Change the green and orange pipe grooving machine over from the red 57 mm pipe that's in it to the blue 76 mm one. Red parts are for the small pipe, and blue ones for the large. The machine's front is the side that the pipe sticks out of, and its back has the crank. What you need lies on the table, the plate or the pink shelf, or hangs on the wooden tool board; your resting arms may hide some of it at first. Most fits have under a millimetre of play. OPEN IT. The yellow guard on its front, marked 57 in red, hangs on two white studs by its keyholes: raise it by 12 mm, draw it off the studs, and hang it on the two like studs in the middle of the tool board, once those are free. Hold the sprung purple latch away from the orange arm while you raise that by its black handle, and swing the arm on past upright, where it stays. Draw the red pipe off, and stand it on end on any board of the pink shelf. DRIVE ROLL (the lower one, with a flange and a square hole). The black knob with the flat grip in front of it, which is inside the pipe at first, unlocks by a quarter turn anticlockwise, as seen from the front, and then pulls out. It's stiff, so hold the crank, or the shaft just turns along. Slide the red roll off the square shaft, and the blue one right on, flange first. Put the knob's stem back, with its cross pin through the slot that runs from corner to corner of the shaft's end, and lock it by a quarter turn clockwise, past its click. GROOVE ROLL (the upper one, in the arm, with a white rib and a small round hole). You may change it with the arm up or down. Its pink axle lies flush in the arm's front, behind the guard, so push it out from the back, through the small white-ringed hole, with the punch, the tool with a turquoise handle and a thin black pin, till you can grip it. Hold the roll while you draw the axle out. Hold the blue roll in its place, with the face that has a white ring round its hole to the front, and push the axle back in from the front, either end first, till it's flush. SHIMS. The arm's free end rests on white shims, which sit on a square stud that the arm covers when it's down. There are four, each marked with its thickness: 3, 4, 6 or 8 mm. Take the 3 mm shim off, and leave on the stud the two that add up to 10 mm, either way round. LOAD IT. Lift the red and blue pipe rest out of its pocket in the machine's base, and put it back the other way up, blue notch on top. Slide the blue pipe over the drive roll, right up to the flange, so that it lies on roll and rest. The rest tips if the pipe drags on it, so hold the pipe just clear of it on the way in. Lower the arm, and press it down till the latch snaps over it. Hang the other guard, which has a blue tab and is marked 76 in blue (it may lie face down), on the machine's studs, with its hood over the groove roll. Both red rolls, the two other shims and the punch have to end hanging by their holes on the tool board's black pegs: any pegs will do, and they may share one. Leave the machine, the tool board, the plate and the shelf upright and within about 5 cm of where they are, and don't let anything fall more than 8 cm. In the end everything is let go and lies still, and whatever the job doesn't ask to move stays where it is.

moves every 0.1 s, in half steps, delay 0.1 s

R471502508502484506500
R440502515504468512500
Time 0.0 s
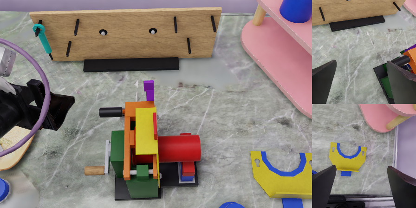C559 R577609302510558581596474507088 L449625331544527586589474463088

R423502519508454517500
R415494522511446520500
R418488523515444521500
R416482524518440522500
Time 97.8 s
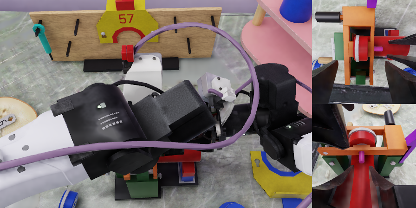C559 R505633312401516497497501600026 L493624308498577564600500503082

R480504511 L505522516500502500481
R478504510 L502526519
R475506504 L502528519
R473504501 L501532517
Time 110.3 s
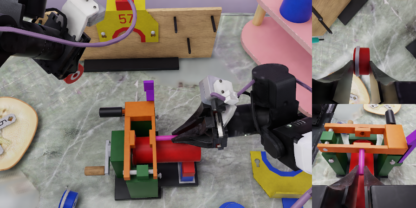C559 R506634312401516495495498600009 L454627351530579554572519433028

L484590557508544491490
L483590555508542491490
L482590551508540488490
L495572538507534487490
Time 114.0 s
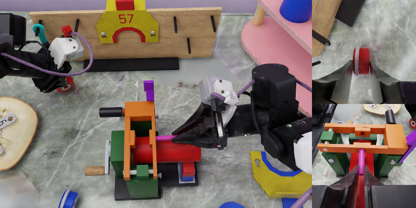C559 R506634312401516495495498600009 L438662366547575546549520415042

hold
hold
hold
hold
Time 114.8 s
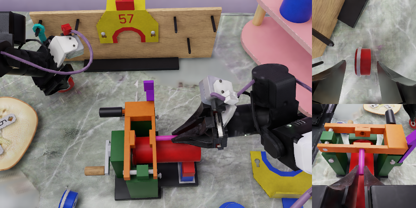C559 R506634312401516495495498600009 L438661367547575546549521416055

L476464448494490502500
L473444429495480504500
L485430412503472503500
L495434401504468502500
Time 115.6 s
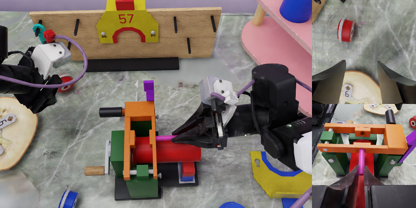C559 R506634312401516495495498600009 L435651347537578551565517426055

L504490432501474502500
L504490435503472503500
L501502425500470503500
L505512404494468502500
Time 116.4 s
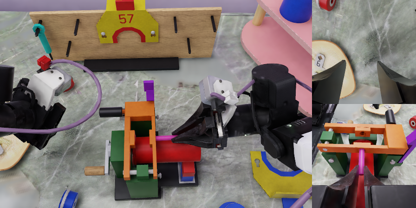C559 R506634312401516495495498600009 L439648324524578558581517444055

L494516420497468505500
L488516425498464504500
L487524420499458506500
L490532405499456506500
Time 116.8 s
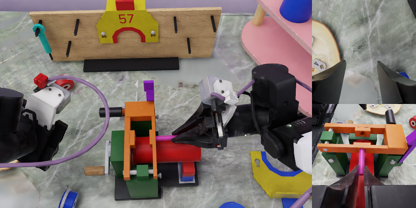C559 R506634312401516495495498600009 L441647314518578560587516453055

L496530403503454503500
L496530409504450502500
L493536415505450503500
L496540428503462503500
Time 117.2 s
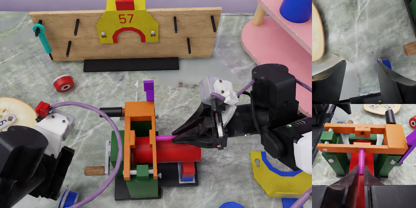C559 R506634312401516495495498600009 L446650299510577563593515466055

L496536447504472505500
L495532463505480503500
L497528471507488505500
L494528477505492506500
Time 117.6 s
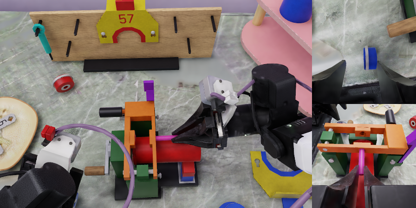C559 R506634312401516495495498600009 L450652290507577563595514473055

L491526482503492507500
L487524487505494509500
L488524489505496509500
L487522490505496509500
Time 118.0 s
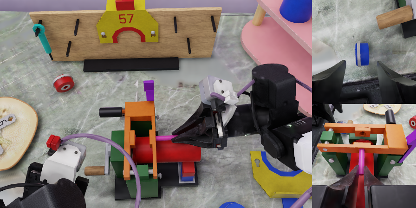C559 R506634312401516495495498600009 L453654286508577563596512473055

L487522490505496509500
L487522490506496511500
L483520495506496511500
L479516499506496511500
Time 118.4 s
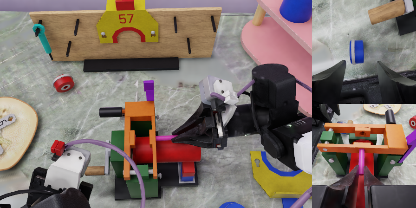C559 R506634312401516495495498600009 L455655284509578562596511473055

L474514503506494511500
L473514504507496512500
L474514506507496512500
L475512504507498512500
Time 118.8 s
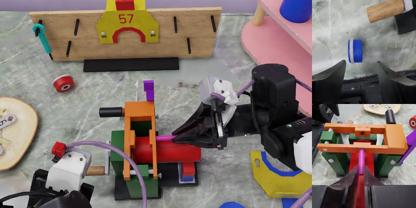C559 R506634312401516495495498600009 L455656284508578562596511474055

L480512504506498511500
L486506501505498506500
L491502502
L496500501
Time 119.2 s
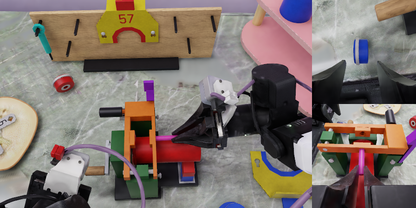C559 R506634312401516495495498600009 L453657284504577564595516475055

hold
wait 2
L508510507499502498500
L513518513497504497500
L517524517499504496500
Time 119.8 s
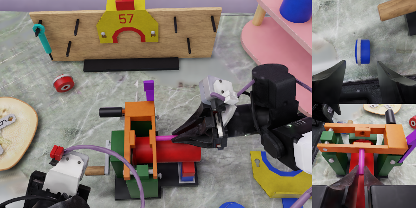C559 R506634312401516495495498600009 L452658285503576565595518476055

L522518518498506494500
L524514517499504493500
L519510518499502493500
L514510517
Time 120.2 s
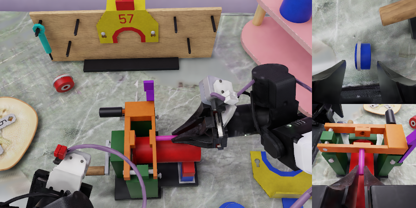C559 R506634312401516495495498600009 L452660287502576565595518476055

L509512518497498497500
L508510517
L511510514
L513506510498502494500
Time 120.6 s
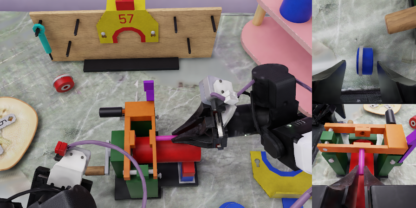C559 R506634312401516495495498600009 L451662289499576565596519478055

L515502506498504494500
L517502505498504494500
L515502503498504494500
L515502503498504494500
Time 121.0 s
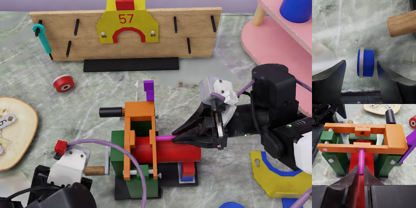C559 R506634312401516495495498600009 L451662289500575566596519479055

L513502503
L508502501
L506502501
hold
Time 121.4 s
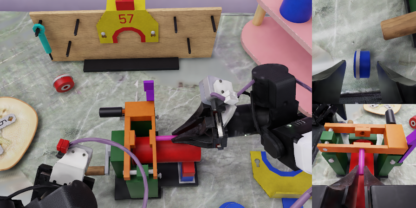C559 R506634312401516495495498600009 L453662290502576565596517477055

hold
hold
hold
L497500500500498500460
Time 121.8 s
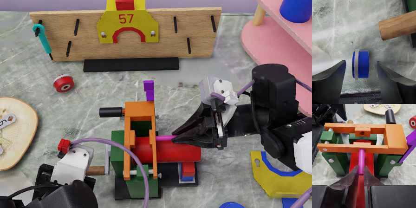C559 R506634312401516495495498600009 L453663290503576565596516477055

L497500500500498500460
L497500500500498500471
L497500500500498500489
L497500500500498500489
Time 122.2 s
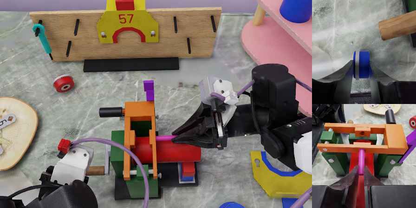C559 R506634312401516495495498600009 L453663290503576565596517476028

L497500500500498500489
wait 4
L493486498500498503490
L491472495498500504490
L495462497
L501450502500500500490
L511452507
L515458509505500493490
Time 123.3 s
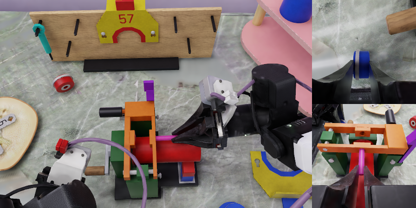C559 R506634312401516495495498600009 L451662288499578563595520477028

L513468507505502493490
L513472507505502493490
L516470510505502493490
L516470510505502493490
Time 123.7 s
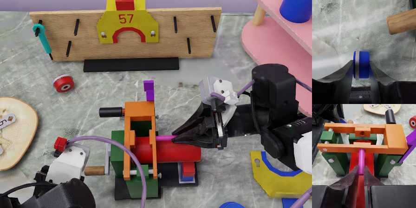C559 R506634312401516495495498600009 L450660288499578563595519477028

L515474509505502493490
L511482507
L504494502
hold
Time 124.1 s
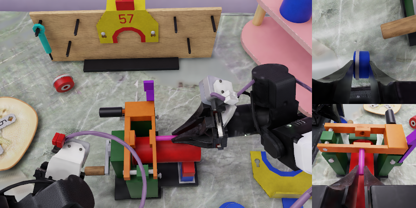C559 R506634312401516495495498600009 L453657290502576565596516478028

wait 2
L491470492508486504490
L482442481515470506490
L503410482514472504490
L522396490511478501490
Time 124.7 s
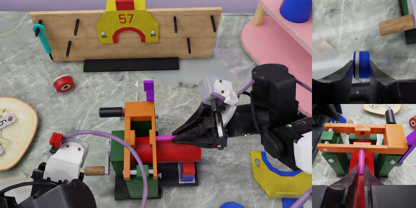C559 R506634312401516495495498600009 L454651288501575566597516481028

L533394509506486501490
L542396520503494500490
L550400537505496496490
L562404548508496494490
